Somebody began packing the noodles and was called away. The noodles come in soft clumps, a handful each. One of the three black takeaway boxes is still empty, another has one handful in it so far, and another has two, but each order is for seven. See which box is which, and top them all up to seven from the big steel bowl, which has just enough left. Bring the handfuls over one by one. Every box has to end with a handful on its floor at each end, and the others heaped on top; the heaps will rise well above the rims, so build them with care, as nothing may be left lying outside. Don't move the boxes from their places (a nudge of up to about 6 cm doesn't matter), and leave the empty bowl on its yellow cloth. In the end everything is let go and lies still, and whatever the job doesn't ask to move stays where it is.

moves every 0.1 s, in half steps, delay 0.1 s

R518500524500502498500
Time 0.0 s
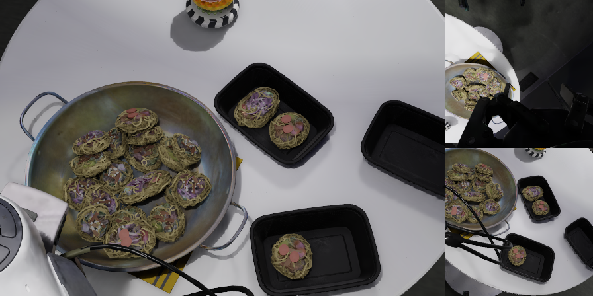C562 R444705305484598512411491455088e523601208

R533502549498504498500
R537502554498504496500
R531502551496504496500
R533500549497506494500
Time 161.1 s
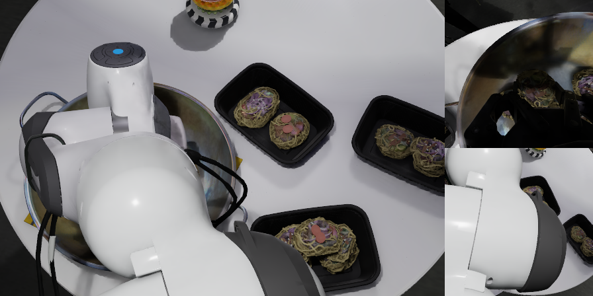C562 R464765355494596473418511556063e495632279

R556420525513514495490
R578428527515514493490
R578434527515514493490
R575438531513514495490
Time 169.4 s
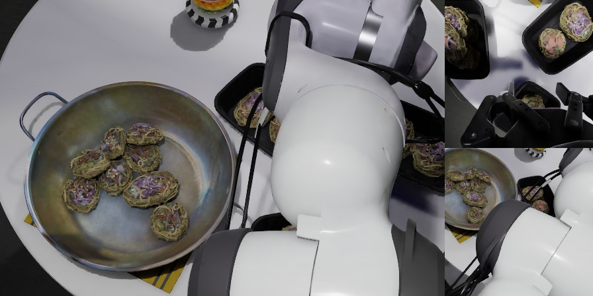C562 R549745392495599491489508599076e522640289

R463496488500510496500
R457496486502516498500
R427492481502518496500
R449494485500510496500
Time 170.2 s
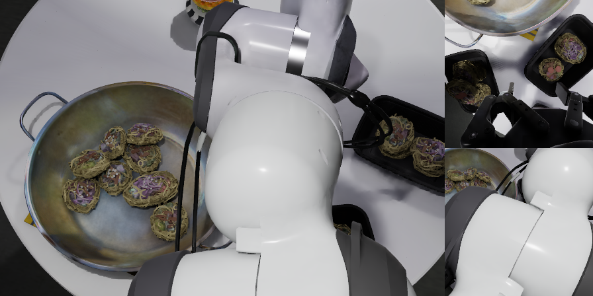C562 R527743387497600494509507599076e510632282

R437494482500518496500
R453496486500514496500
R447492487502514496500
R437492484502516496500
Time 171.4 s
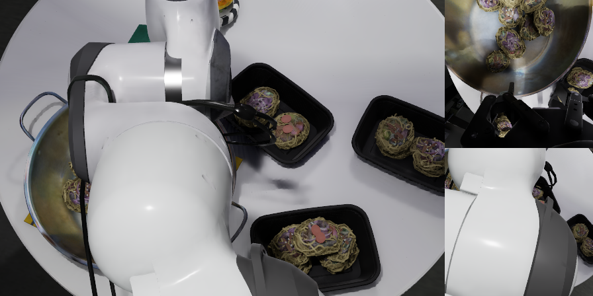C562 R490739379501600497539503592076e496625272

R457494488500508498500
R465494489500506498500
R471494491
R485498493500504498500
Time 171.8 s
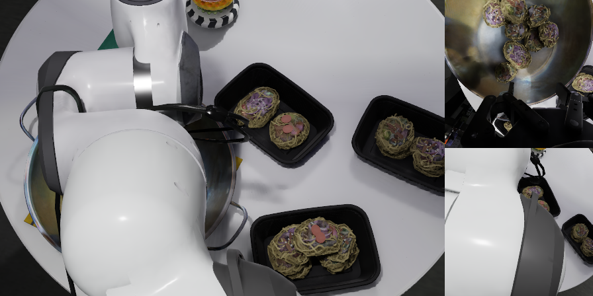C562 R481738378501600497543502590076e493624271

R487498493
R486498495
R482496494500502500500
R490498495
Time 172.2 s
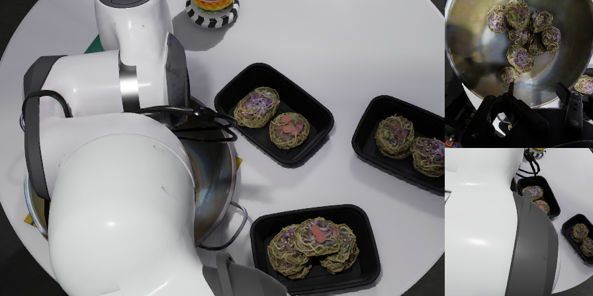C562 R477738377502600497545502589076e492624270

R492498495
R490498495500502498500
R484498495
R486498495
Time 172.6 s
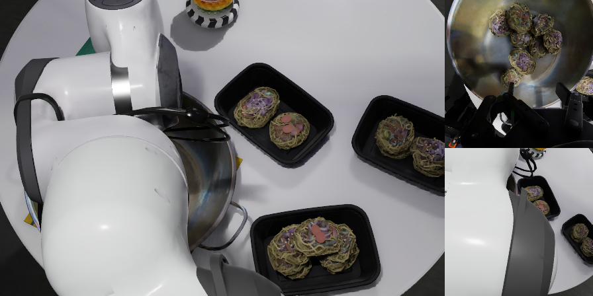C562 R475738376502600497546501589076e491624269

R496498498
hold
hold
hold
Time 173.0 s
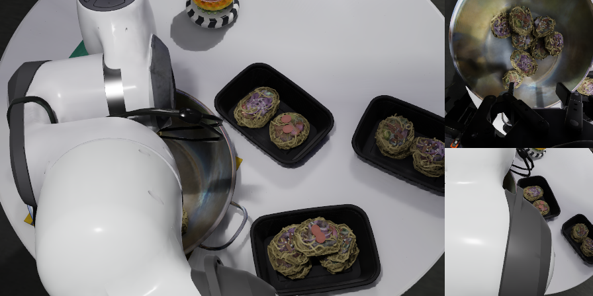C562 R474738376502600498546501589076e490624269

hold
R475514508498498502512
R450528517498492504512
R450528519498492502509
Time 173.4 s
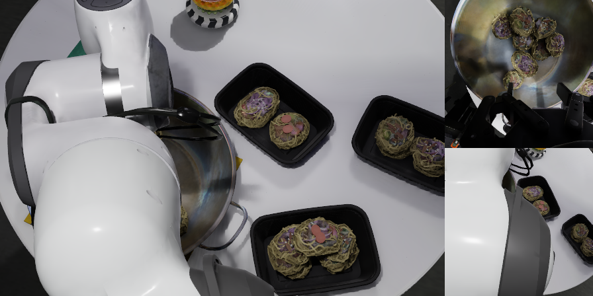C562 R473738376502600497546501589078e490624269

R456528520498492502500
R452524520495488506500
R456520518495490506500
R460528518496490504500
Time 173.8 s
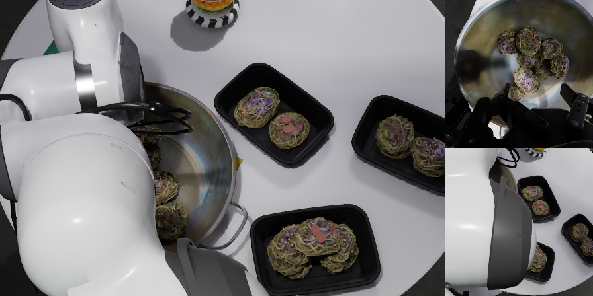C562 R462744379501600495538504592088e487631274

R454524518496486504500
R442528521495486506500
R446534521496488504500
R460536516495490506500
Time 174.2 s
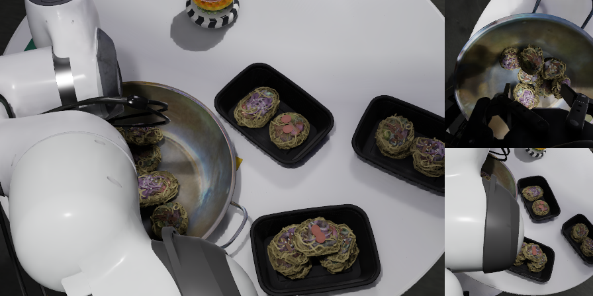C562 R451750383499600492529508595088e483641280

R467536513496490504500
R477540508498494504500
R482542504500496502500
R488538501
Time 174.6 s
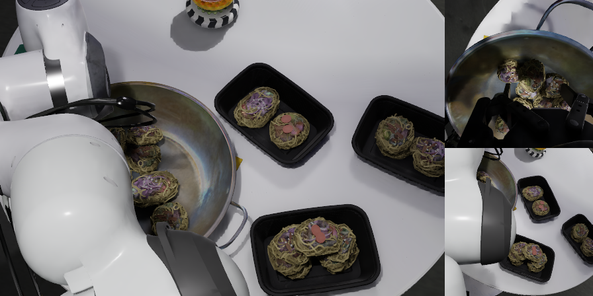C562 R446757385498599490523511597088e482650284

R494534501
R498522502
R496520502
R496516500
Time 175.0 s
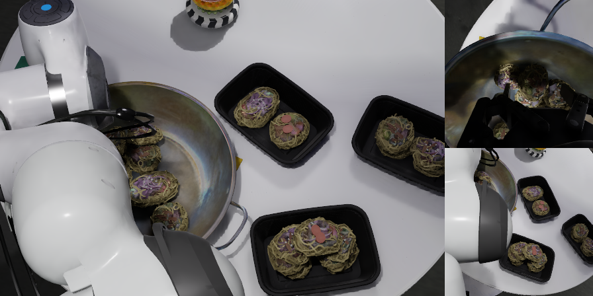C562 R445764385498599490523510597088e481653286

R496520500
R498516500
R496512500
R498514500
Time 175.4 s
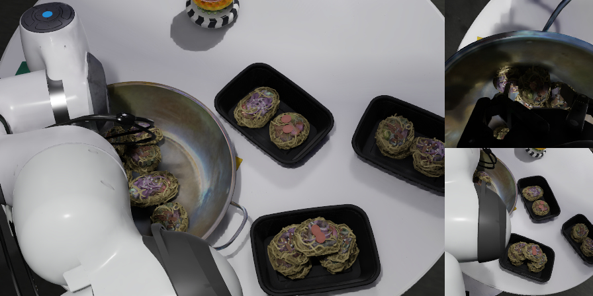C562 R444767384498599490523510597088e481655286

R498518500
R498518500
R496508502
R498502502
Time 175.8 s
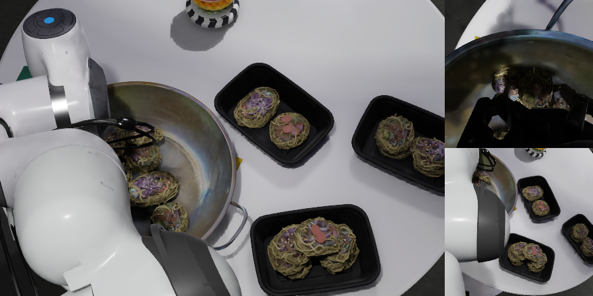C562 R444770384498599490523510597088e481656286

hold
hold
hold
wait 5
R498500500500500500460
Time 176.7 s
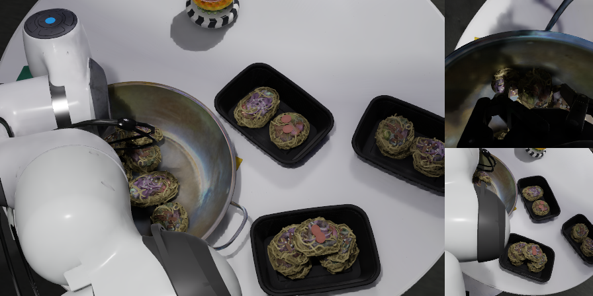C562 R444770384497599490523510597088e481656286

R500500500500500500460
R500500500500500500460
R500500500500500500460
R500500500500500500460
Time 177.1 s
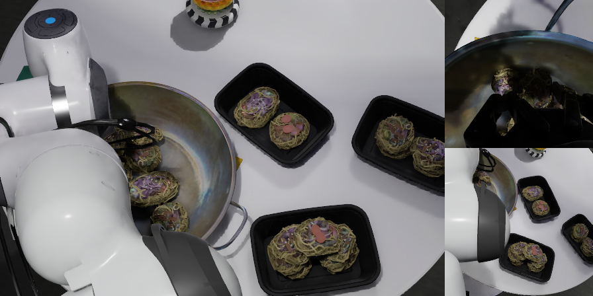C562 R444770384497599490523510597062e481656286

R500500500500500500460
R500498500500500500460
R500496500500500500460
R500486500500500500460
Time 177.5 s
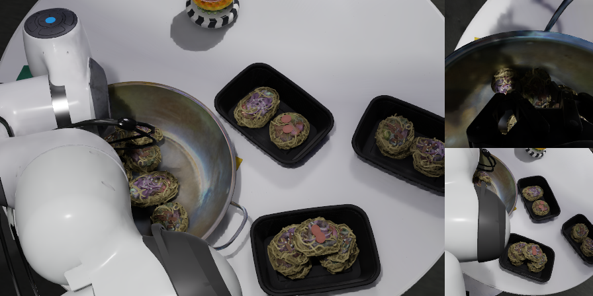C562 R444770384497599490523510597056e481656286

R500474502
R500458502
R504452500
R516438502
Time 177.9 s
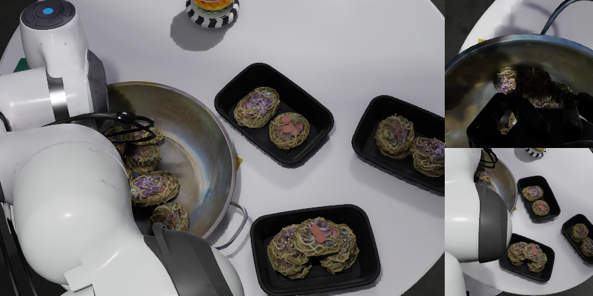C562 R444764385496599490522510597055e481653285

R528426503502500500490
R554418501506500503490
R576422499508500503490
R589428498508500503490
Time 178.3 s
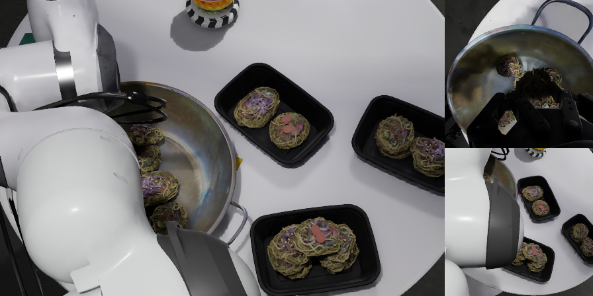C562 R451749386495600493523508597055e485643282

R585430498508498503490
R546458498
R515488495
R492510499
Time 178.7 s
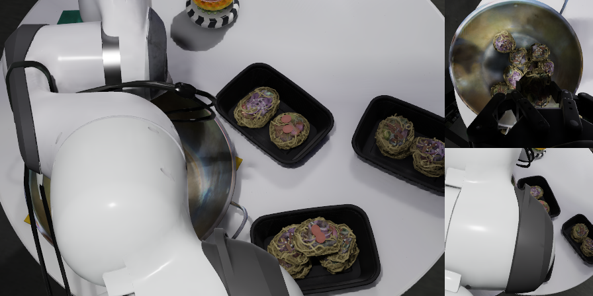C562 R465738386493600497522504598055e492631277

R498504502
R506492503
R504492500
hold
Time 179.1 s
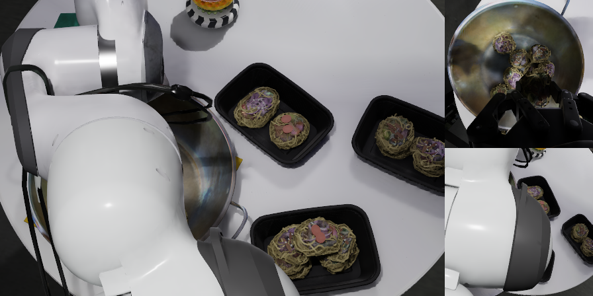C562 R464739386493600497522504598055e491632277

hold
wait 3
R530502501
R560504502500496502490
R566502500502496504490
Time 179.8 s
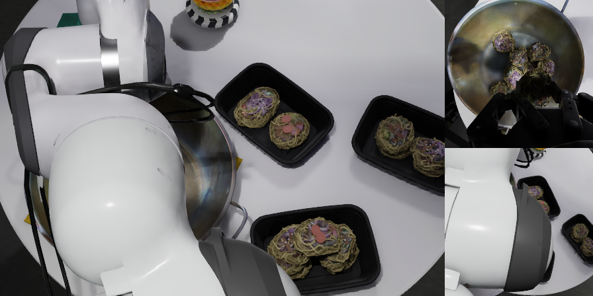C562 R465739386494600497522504597055e491632277

R558500498501496506490
R553500495502492504490
R566504498502492504490
R546502500502496504490
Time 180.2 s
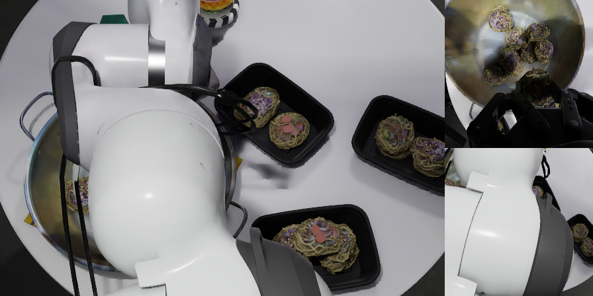C562 R481739386492600497517504598055e497629277

R540500498501496506490
R544502498504492504490
R572504499503492506490
R548502499502496504490
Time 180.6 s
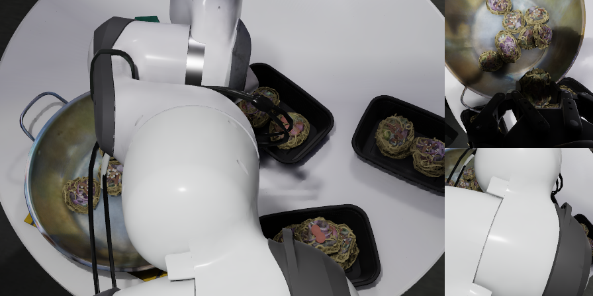C562 R490740387490599498513503599055e501628277

R536500499502494504490
R542502500504492504490
R574502499503492506490
R550500499501494506490
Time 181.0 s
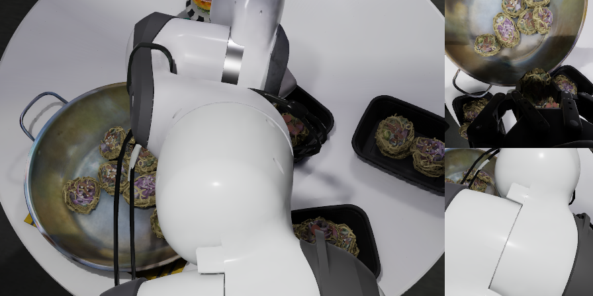C562 R504740387487599499508502600055e506627278

R534500499501494506490
R540502500504490504490
R574504501503490506490
R552502499501494506490
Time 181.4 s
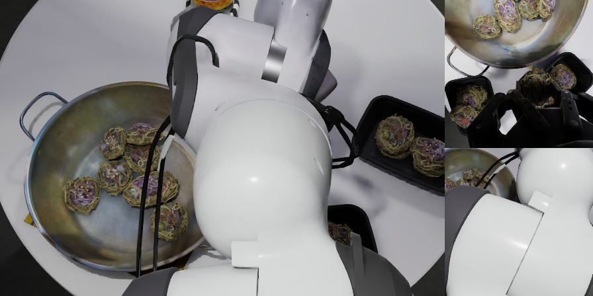C562 R516740387484599500503500600055e511627278

R534500501501494506490
R542502504504492504490
R574504501505490507490
R550502501503494506490
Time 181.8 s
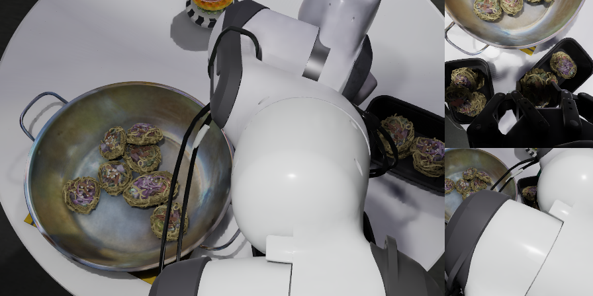C562 R527741387481598501497498600055e516627279

R534500501501494506490
R540502504504490504490
R574504503503490506490
R550502501501494506490
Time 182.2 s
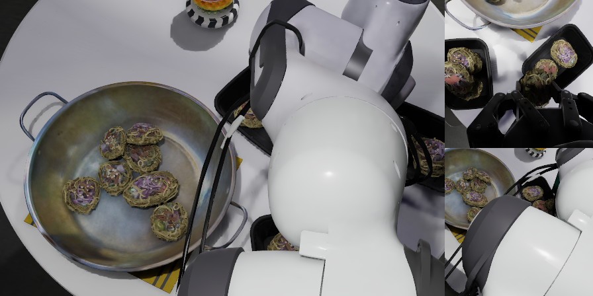C562 R538741387478598502492496600055e521629280

R536498503502494504490
R542502504504492504490
R574504501506490505490
R550502501503494506490
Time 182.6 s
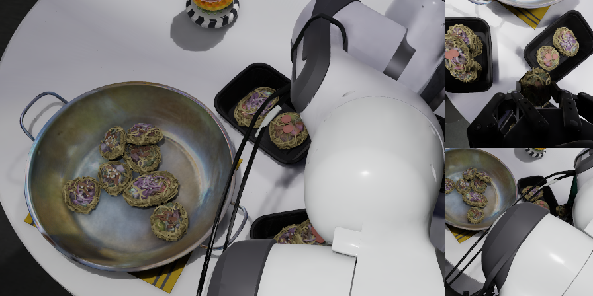C562 R550742387476597503487494599055e526631282

R534500505504496504490
R540500506504492504490
R562504502504492504490
R568502500503494506490
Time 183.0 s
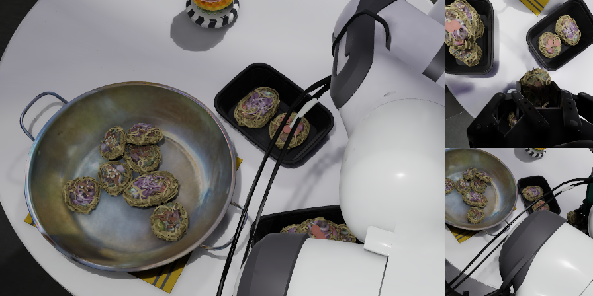C562 R561742387473596504482491598055e532634283

R558500505504492504490
R540500504502494504490
R546502502502496504490
R552502505504494504490
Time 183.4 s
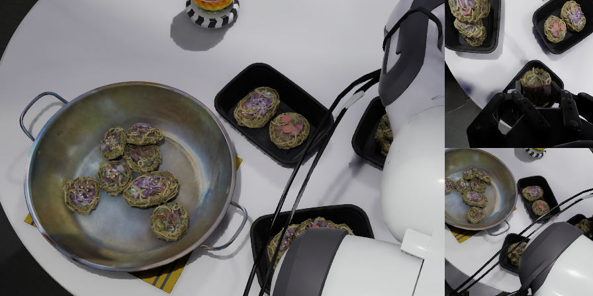C562 R573743387471595504479489597055e540639285

R562506504504494504490
R562512502504494504490
R546520506504494504490
R533526507
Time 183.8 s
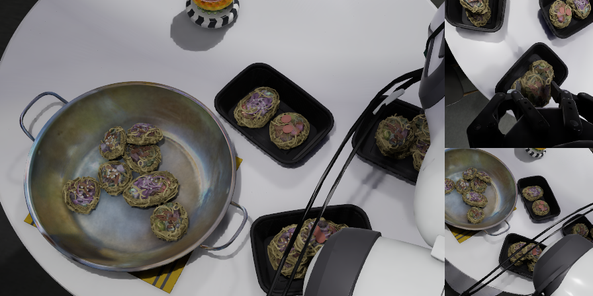C562 R585744387469595505475487596055e546645286

R526534504
R520536504
R506536505
R503532506
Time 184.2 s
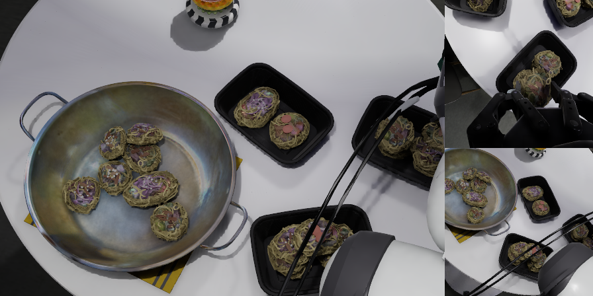C562 R591752388468595504474487596055e550653288

R502520504
R500514504
R498514504
R498520502
